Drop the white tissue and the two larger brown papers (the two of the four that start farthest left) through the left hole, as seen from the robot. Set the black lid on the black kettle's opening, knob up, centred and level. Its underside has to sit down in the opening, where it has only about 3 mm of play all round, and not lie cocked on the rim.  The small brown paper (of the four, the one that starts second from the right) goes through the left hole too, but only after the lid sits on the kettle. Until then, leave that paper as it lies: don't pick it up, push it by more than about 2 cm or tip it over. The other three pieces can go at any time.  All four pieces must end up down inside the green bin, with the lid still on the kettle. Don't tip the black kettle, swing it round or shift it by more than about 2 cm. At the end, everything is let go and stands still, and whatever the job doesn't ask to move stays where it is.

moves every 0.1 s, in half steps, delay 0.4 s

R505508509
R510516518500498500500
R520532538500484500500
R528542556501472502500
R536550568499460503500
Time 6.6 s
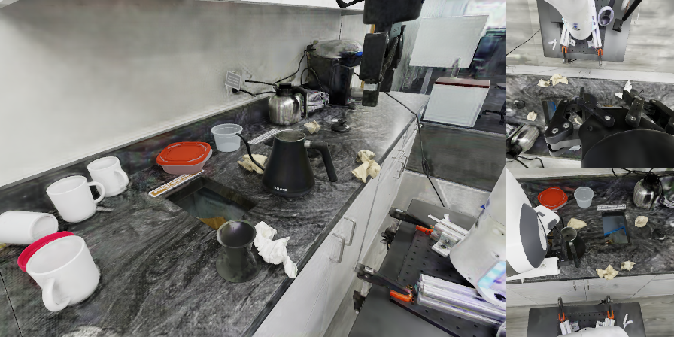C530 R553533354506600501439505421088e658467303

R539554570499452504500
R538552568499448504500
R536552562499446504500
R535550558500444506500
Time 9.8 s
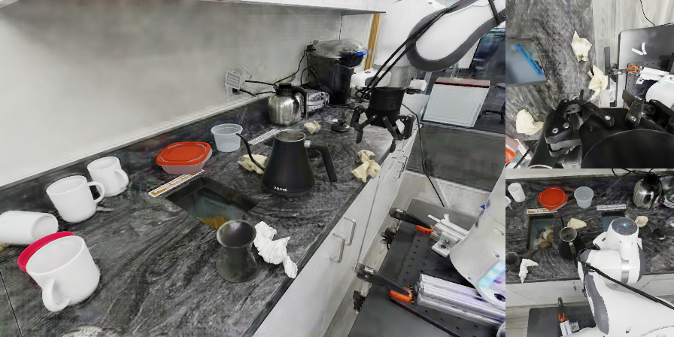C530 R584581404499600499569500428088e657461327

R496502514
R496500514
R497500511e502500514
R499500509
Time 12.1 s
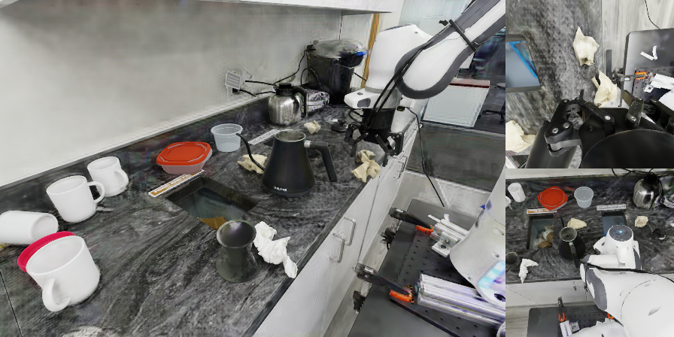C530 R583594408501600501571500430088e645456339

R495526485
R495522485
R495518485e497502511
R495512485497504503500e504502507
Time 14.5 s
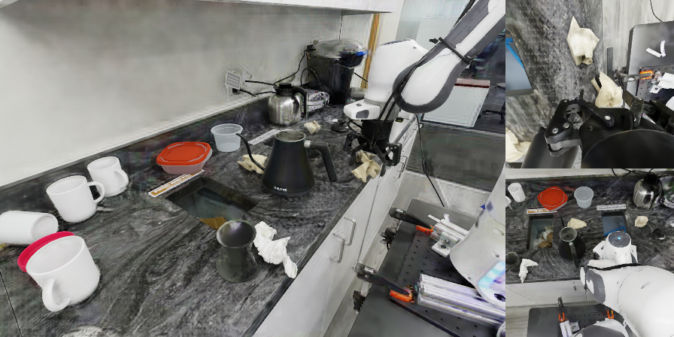C530 R583601407500600500570501428088e639455344

hold
R502500499499498498460
R502500499499498498460
R502500499499500498460
R502500499499500498460
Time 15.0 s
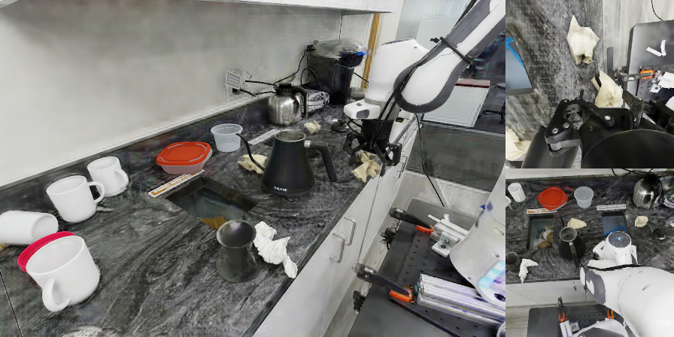C530 R583601406499600500570501428088e640455344

R502500499499500498460
R502500499499500498460
R500500500499500498460
hold
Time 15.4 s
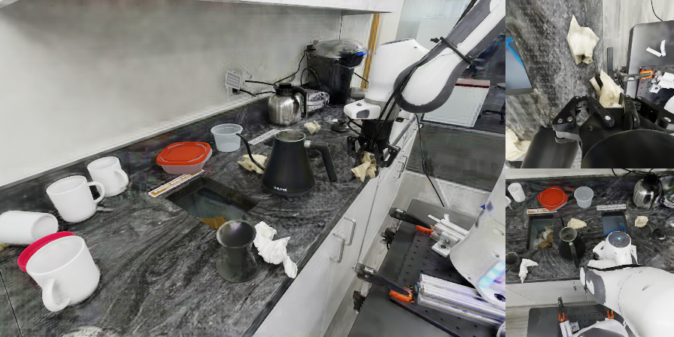C530 R583601406499600500570501429056e640455344

hold
hold
hold
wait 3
R499498504
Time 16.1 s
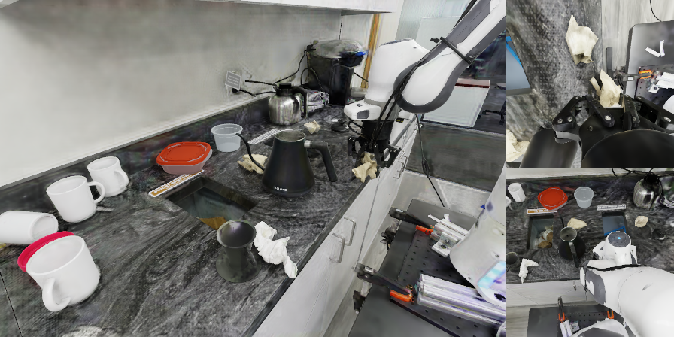C530 R583601406500600500570500429056e640455344

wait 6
R502488499
R502476499
R485440498
R470408497501502504490
R448388493500512508490
R432382490501520510490
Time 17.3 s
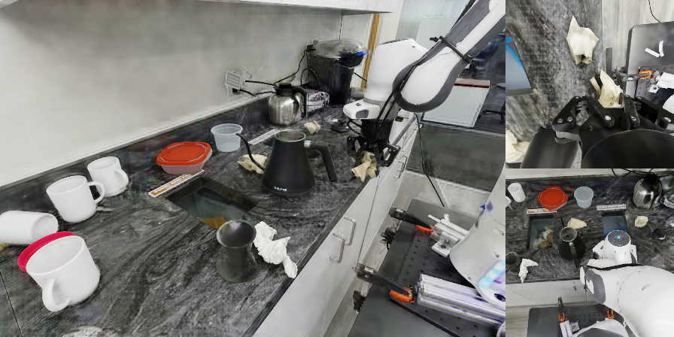C530 R583600406501600500570499429056e640455343

R429394487500526513490
R431410486499528511490
R433426486499528509490
R433434486498530507490
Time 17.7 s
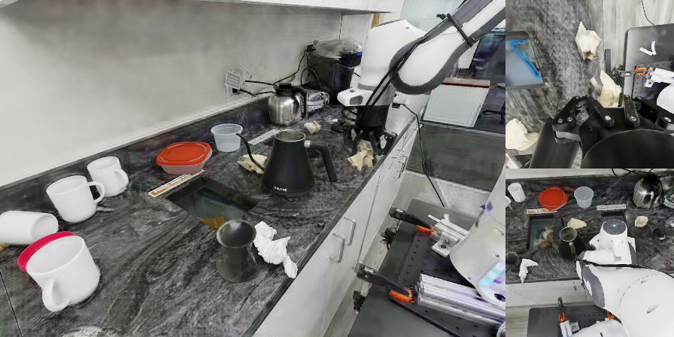C530 R578589407503600500568498427056e646456339

R429436487495530506490
R429436487495530506490
R425436488497530505490
R426440490497530505490
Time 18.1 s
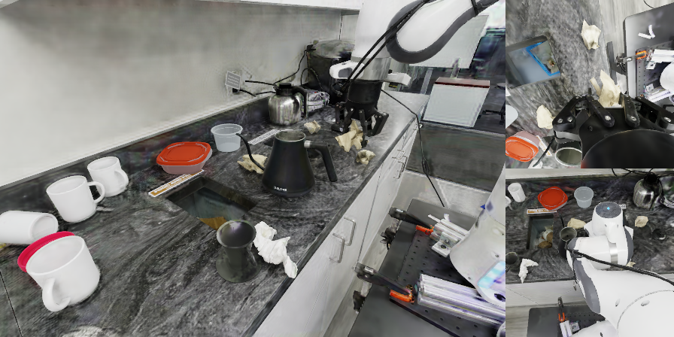C530 R568575405498600502557502418056e652458335

R421448489497530505490
R419454490497530503490
R415464489496530501490
R409472491496530501490
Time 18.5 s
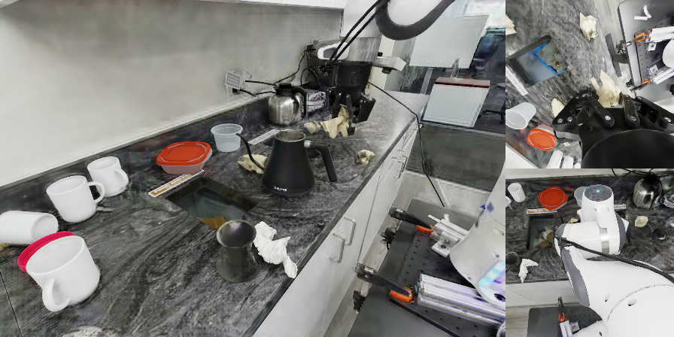C530 R557564403496600502543504410056e651458335

R403482493496532499490
R400490494497532499490
R398500494497532497490
R395508493497532499490
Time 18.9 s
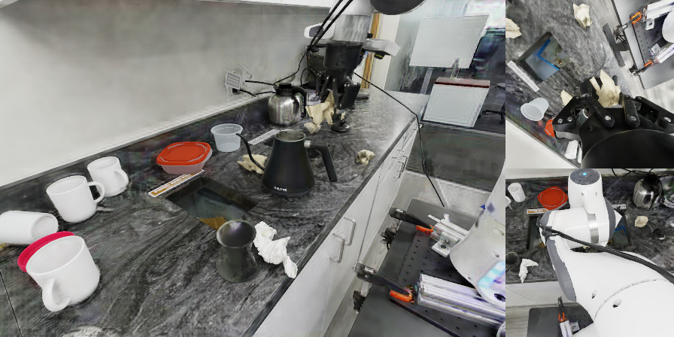C530 R546554400491600502528505404056e649457335

R393516492497532499490
R391522492498530501490
R389530493499530503490
R387536494499532503490
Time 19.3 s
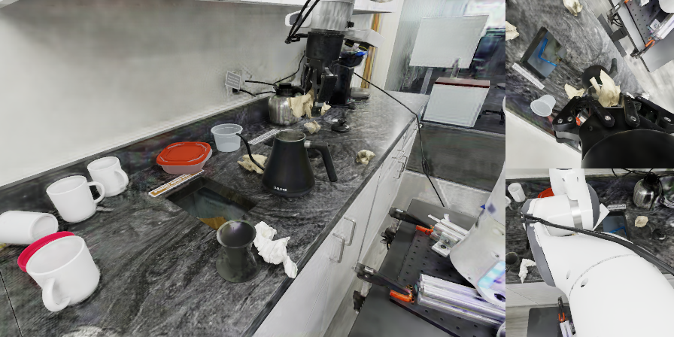C530 R534549397490599503512504401056e642455337

R389544493499532503490
R388550491499532503490
R388556491499532504490
R390560491499532504490
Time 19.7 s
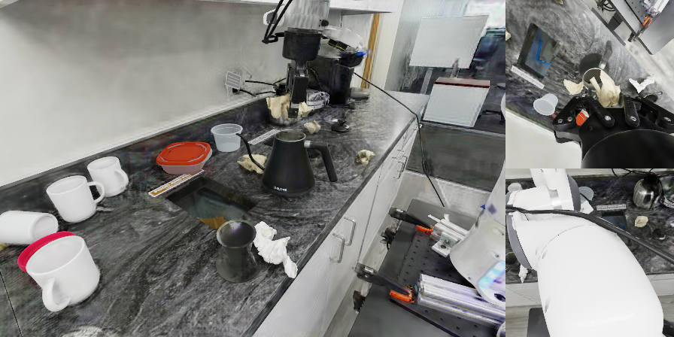C530 R521549392490599504496504400056e631453338

R393564492499532504490
R395566493499532504490
R398572494499532504490
R400578494499532504490
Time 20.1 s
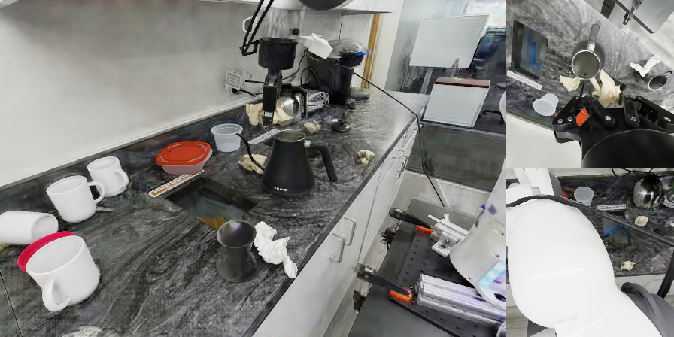C530 R507552388489599506480503402056e620452339

R404588495499532504490
R409594497499532504490
R416602499499532504490
R423606501499532504490
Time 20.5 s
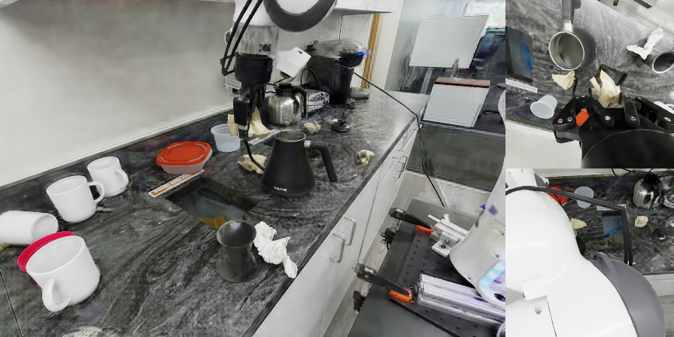C530 R495558384488599507464503407056e608453340

R432612505499530504490
R439618507499526504490
R451622509499522504490
R459618511499516504490
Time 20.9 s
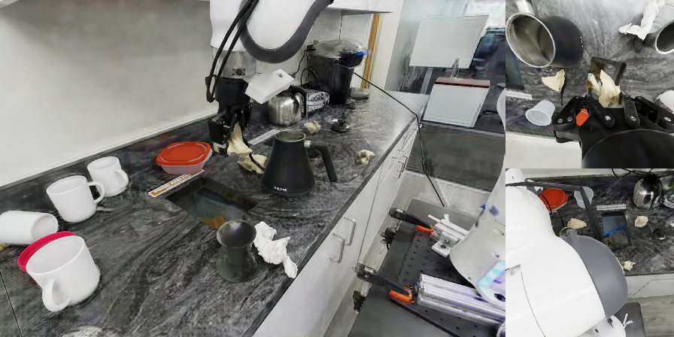C530 R484567381488599509449502414055e597456340

R469598514501512502490
R478586515501508502490
R482576516
R485570517
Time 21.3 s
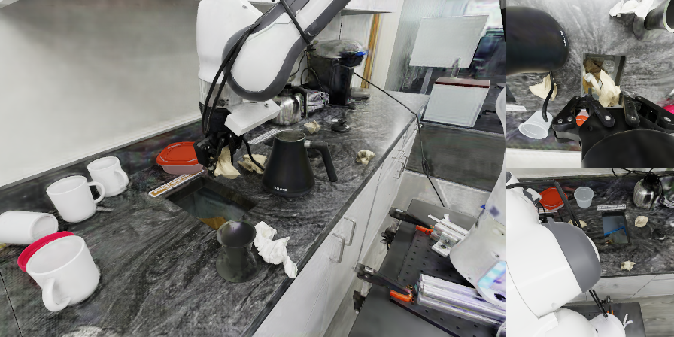C530 R478580379488599510439501421055e586460340

R486566517
R488562516
R488554516
R488550516
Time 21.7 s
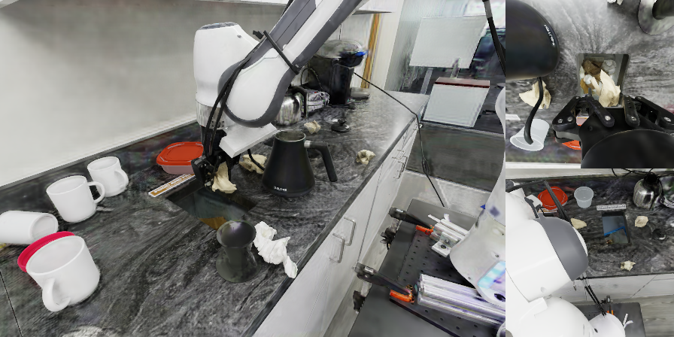C530 R476589378488599511436501423055e580464340

R489550518
R491552518
R491554518
R491552518
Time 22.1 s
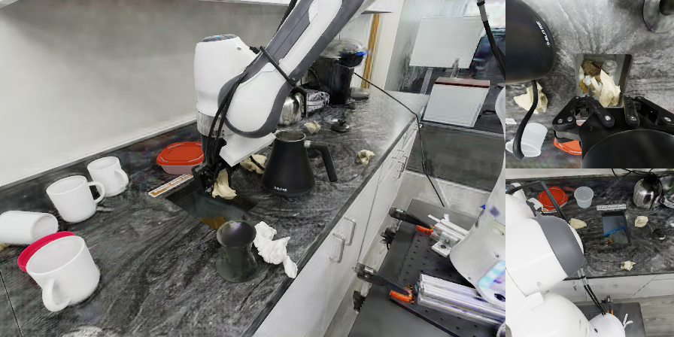C530 R475593378488599511436501423055e577465340

R491548518
R491542518
R491538519e478518515
R493534519e480516515
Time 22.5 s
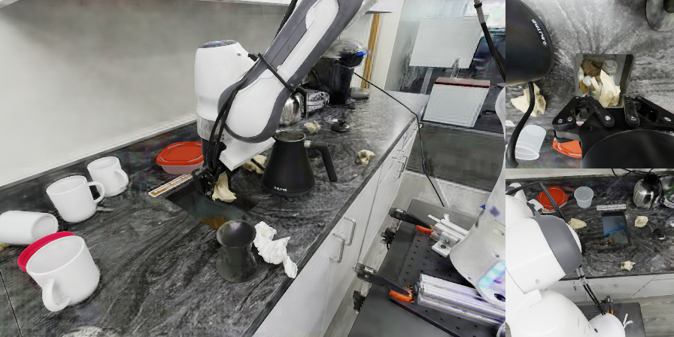C530 R475595378488599511435501424055e576466341

R494534521
R496532522
R497524516
R496512508
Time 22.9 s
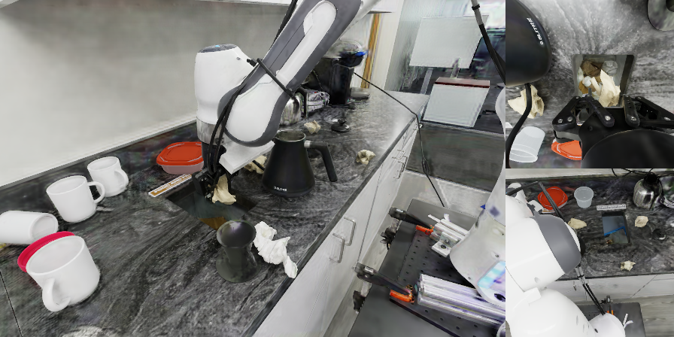C530 R475597378488599511435500424055e575467341

hold
R499494498
R501492497
R506492498
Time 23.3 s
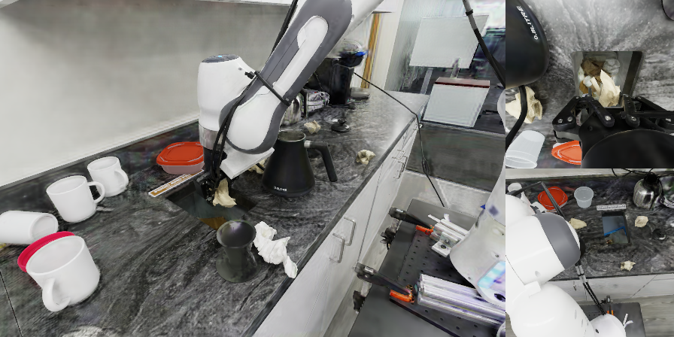C530 R474601380488599511434500425055e573469342

R506494500
R506494500
R506494500
R506494500
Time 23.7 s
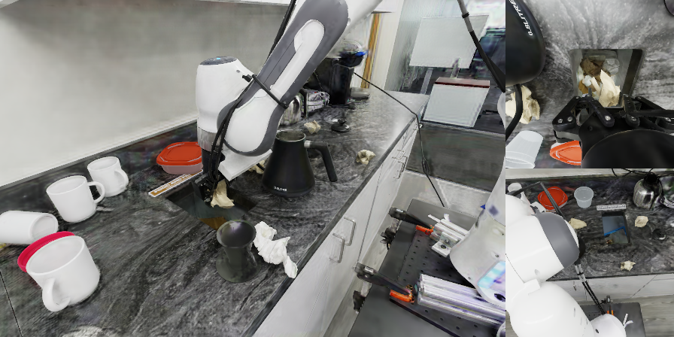C530 R473602380487599511435500424055e572470342

R506494500
R506494500
R506494498
R508496498
R508498498
R510500497
